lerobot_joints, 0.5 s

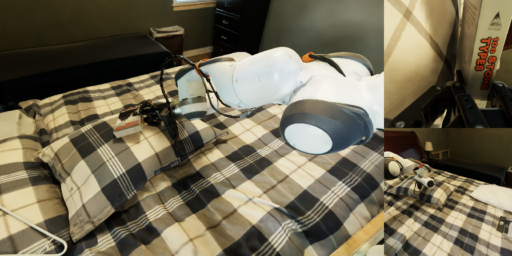R joints 29 68 -14 -62 123 133 -41, 806 420 233, 47 84 -26, 13 23 97, 28. Camera 151 488 729, 66 -33 -67, -45 -89 0
{"j1.pos": 28.9, "j2.pos": 68.2, "j3.pos": -13.6, "j4.pos": -62.4, "j5.pos": 123.4, "j6.pos": 132.7, "j7.pos": -40.5, "grip.pos": 31}

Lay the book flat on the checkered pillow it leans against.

{"j1.pos": 29.9, "j2.pos": 70.1, "j3.pos": -14.9, "j4.pos": -59.6, "j5.pos": 126.0, "j6.pos": 133.6, "j7.pos": -40.6, "grip.pos": 0}
